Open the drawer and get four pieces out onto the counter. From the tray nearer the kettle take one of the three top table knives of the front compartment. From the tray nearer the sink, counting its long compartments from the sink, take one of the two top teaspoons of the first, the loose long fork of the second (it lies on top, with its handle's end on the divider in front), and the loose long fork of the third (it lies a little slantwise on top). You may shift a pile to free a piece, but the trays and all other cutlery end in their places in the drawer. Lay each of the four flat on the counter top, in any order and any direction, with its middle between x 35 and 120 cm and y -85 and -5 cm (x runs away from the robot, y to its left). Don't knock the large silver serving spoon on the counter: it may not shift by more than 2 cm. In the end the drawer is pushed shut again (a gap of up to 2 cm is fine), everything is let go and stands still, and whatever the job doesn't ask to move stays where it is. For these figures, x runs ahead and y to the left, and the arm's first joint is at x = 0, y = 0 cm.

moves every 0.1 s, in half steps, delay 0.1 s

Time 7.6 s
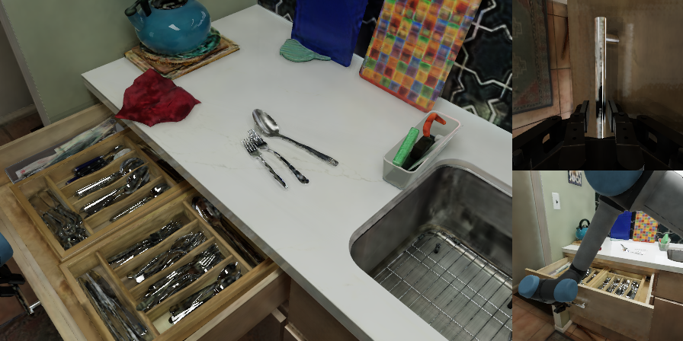C544 R368718382550574544556433549023

R459500464
R467500469
R472500473
R480500479
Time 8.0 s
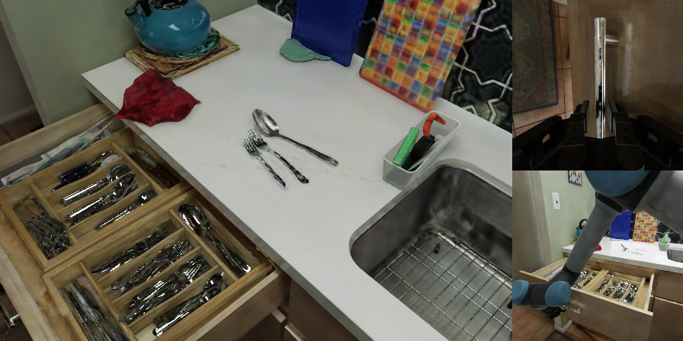C544 R361717376550574544556433549023

R485502483
R491502489
R494500494
hold
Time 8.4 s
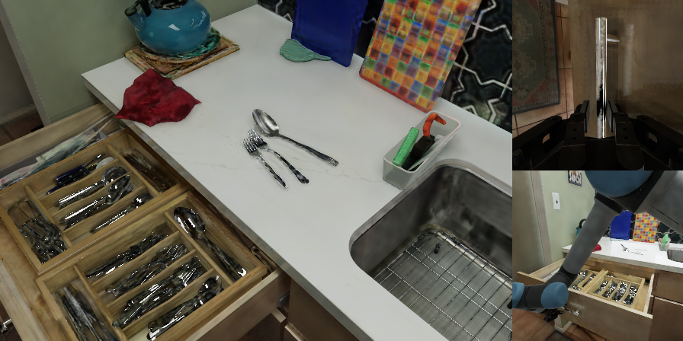C544 R360718375550574544556433549023

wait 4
R485476488
R471454476
R465414477494500506500
R467388488487500510500
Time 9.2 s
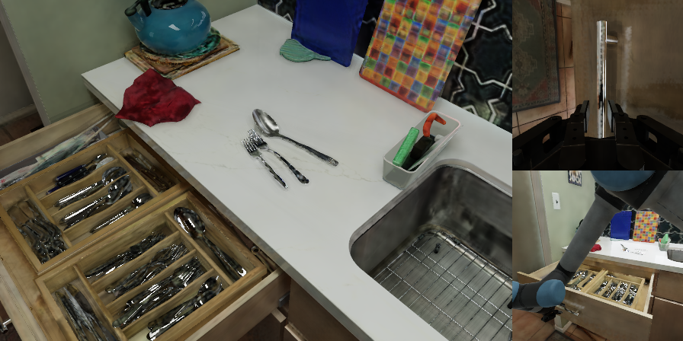C544 R356711371550575543556434550023

R476364507481500514500
R485360521477502516500
R504370549471502522500
R518384568466502525500
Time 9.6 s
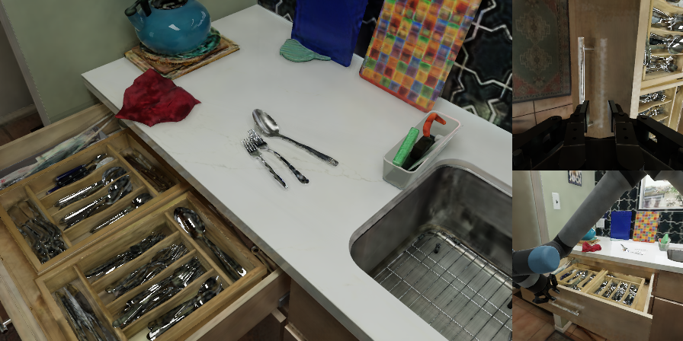C544 R353687374542585531562448558023

R542434599462502530500
R555472614459502532500
R566506624459502532500
R568510623459502529500
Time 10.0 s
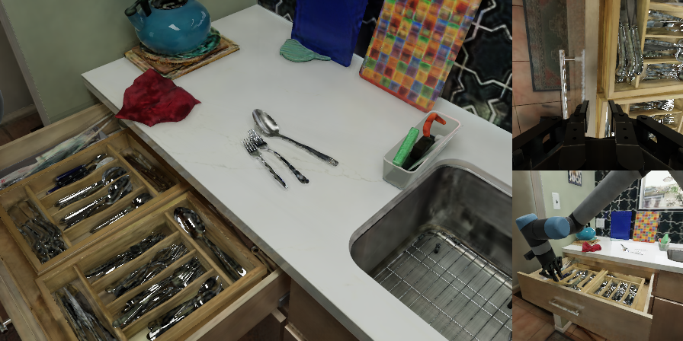C544 R362680393524597506571478567023

R570516622461502528500
R570520622461502528500
R568528618459502529500
R567536614458502531500
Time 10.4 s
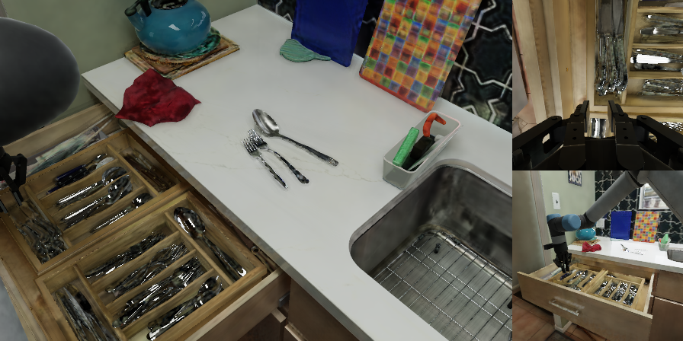C544 R374684415506598481573509568023

R550560575469502522500
R535582537482500513500
R514580503495500503500
R506562494
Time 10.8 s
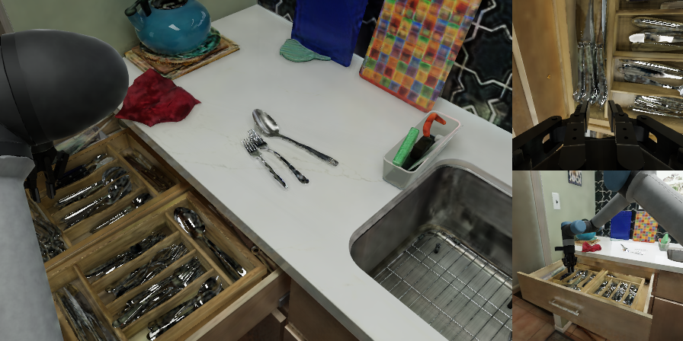C544 R380696424496594467571526565023

R502532492
R502514496
hold
hold
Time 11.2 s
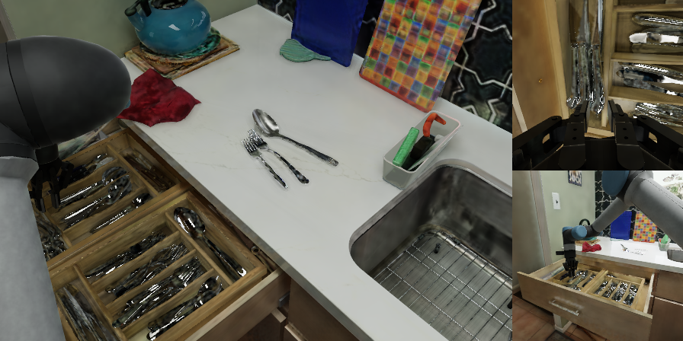C544 R380700423496594467571526565023

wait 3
R502516496
R501530495
R501542490
R500544488
R499540487
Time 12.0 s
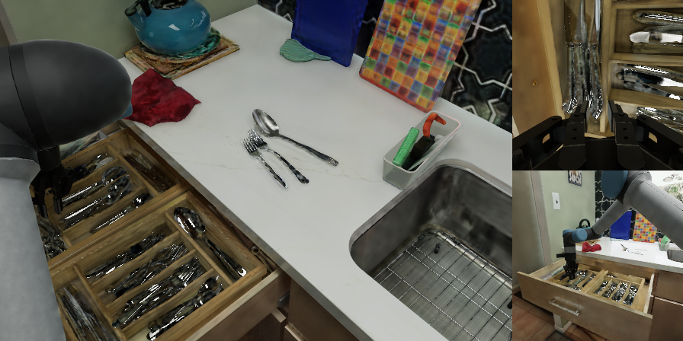C544 R381706422496594467571526565023

R497534488
R496522490
R496516490
R498510492
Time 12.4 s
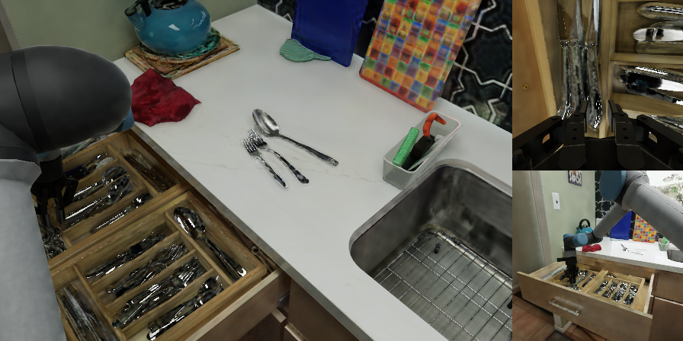C544 R381711421496594467571526565023

R497510495
R498506497
R498504497
R496502498
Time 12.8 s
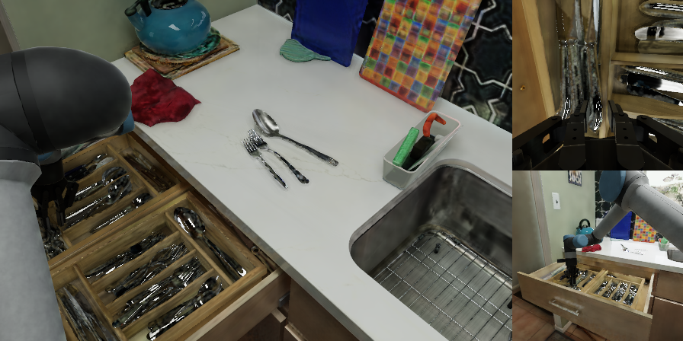C544 R381712420496594467571526565023

R496500498
hold
hold
hold
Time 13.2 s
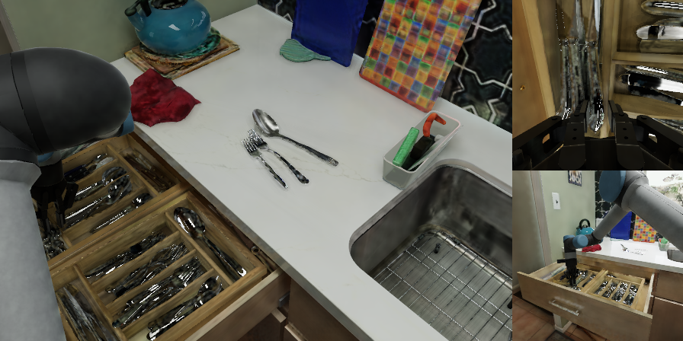C544 R381712420496594467571526565023

hold
hold
R498498501500500500477
R498498501500500500477
R500498500500500500478
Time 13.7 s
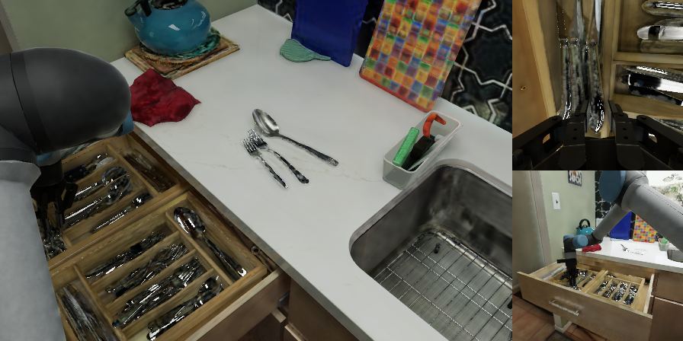C544 R380712420496594467571526565011

R500500500500500500489
R500500500500500500489
R501500502500500500489
hold
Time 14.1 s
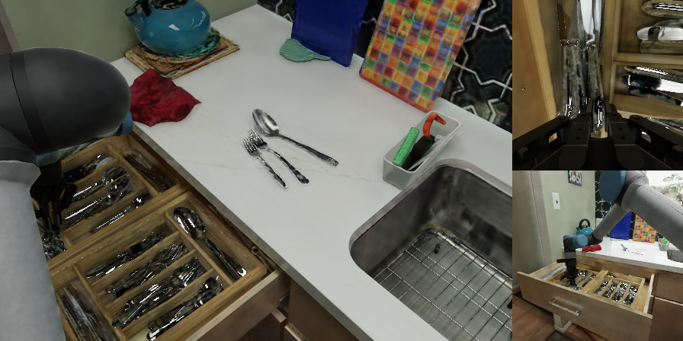C544 R380712420496594467571526565011

hold
R501496502
R501494502
R502486503
R501478506
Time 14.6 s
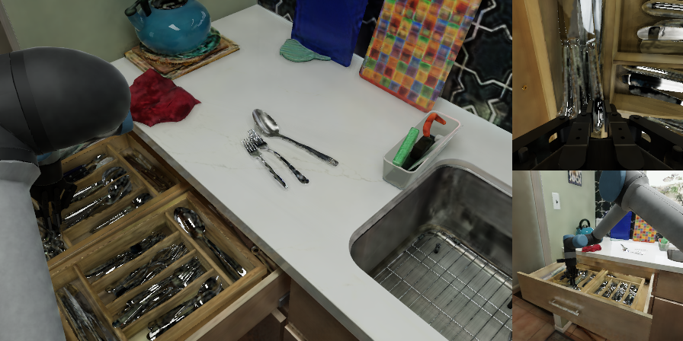C544 R380711420496594466571526565011

R501462506
R501452506
R501440506
R501434506
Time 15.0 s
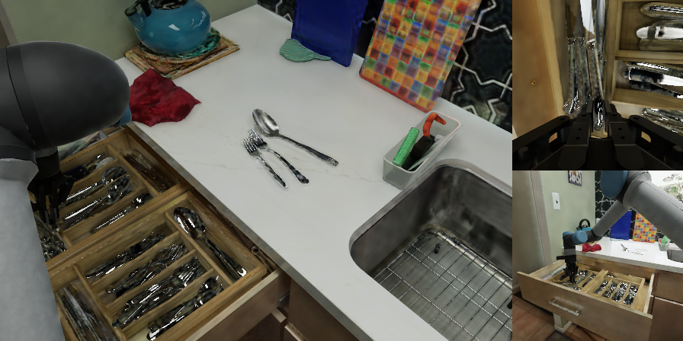C544 R380704420496594466571526565011

R501444506
R501456506
R503478505
R503486505
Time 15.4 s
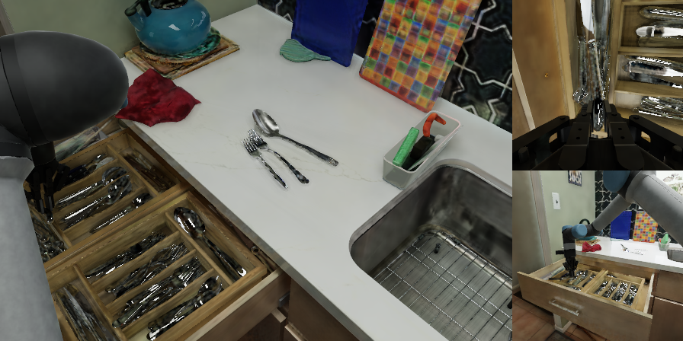C544 R380696420496594466571526565010

R503494505
R502494503
R502496503
R502496503
R502498503
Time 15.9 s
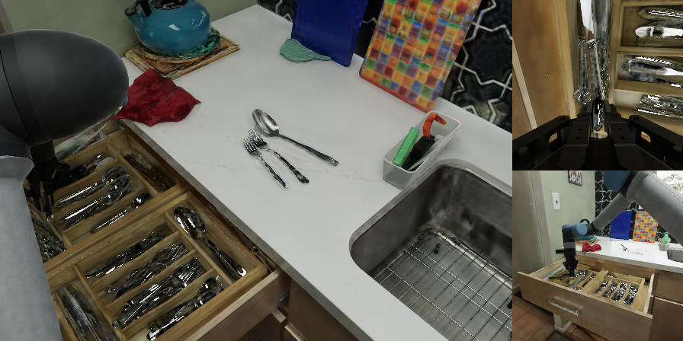C544 R380696420496594466571526565010

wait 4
R509480506503514501490
R520462514504528502490
R536438520508546505490
R542428523509556504490
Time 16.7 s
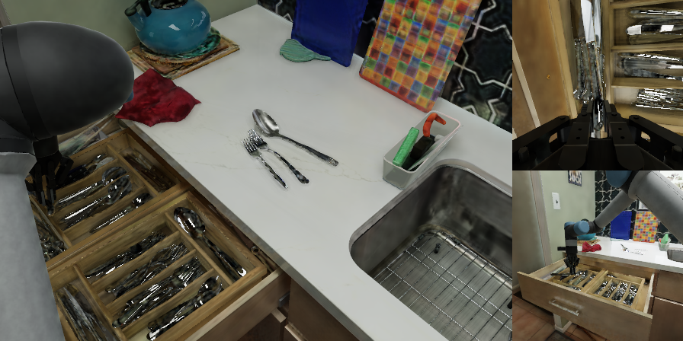C544 R384690423490595470580526554010

R549418526512564504490
R550416528509566504490
R553416529510566505490
R553418529509566504490
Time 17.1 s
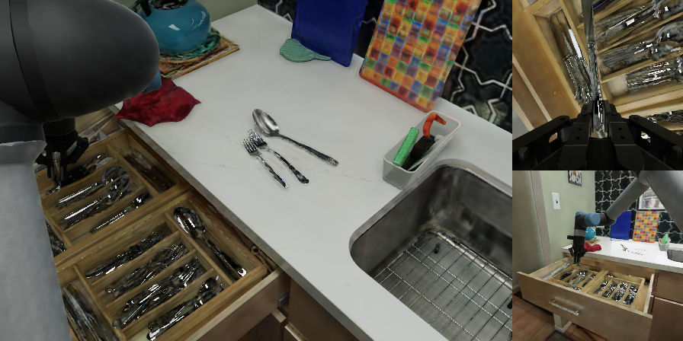C544 R393674428478596484595525519010

R558430530510566505490
R565440533510566505490
R590460548510566505490
R614472559509564504490
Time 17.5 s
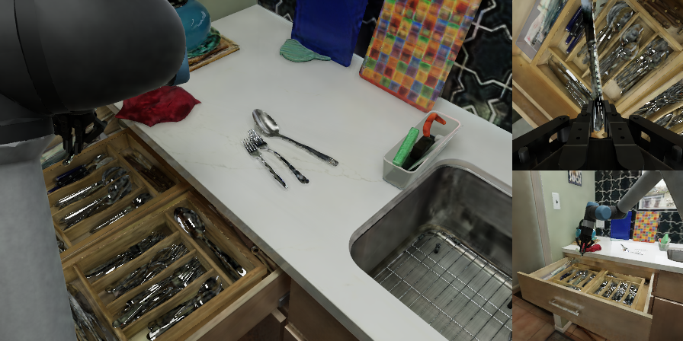C544 R405662435471596502594528481010

R631492568509562504490
R631504568509558504490
R632512570509558504490
R633514569508558505490
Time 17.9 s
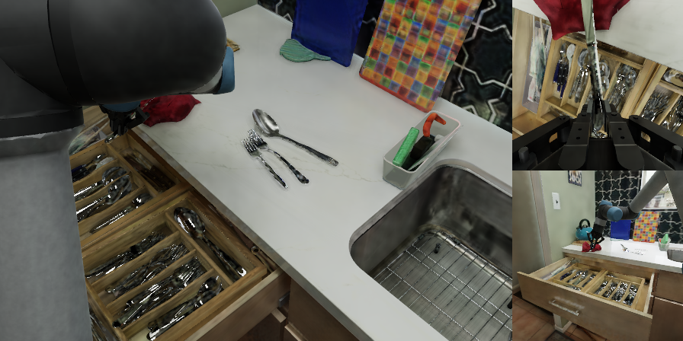C544 R429661448473594519579533449010

R622518561507554503490
R608524554507550503490
R574540537504534502490
R550552524502522503490
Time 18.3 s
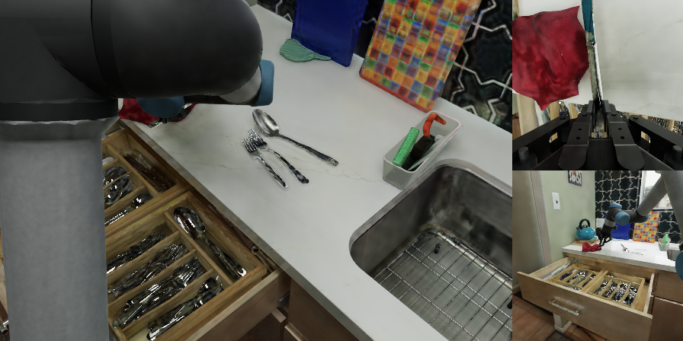C544 R450664459479593532559538429010

R521560508498508501490
R510560501
R501542497
R500524496
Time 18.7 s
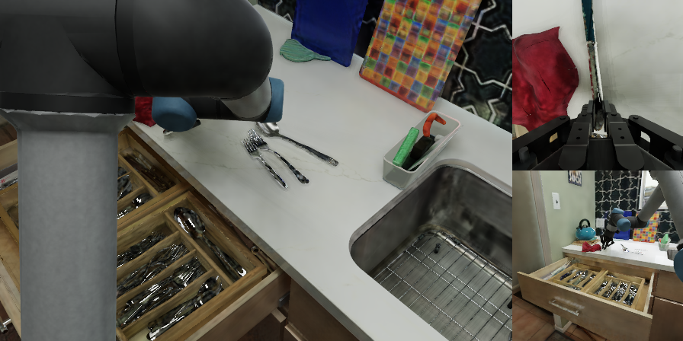C544 R453672461480592533556538427010

R498510497
R498510497
R499510498
R499510498
R499506498
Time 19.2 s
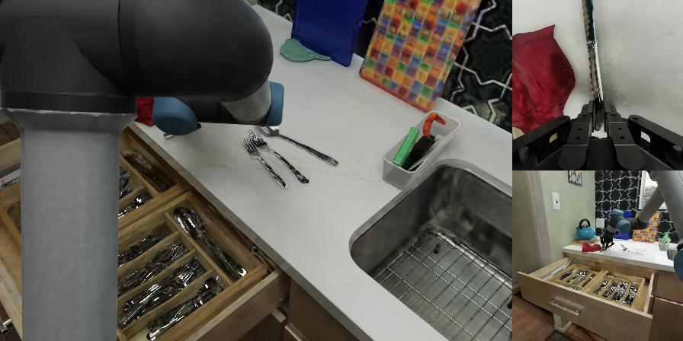C544 R453673460480593532556538426010

hold
hold
hold
R499502498500500500520
R499502498500500500520
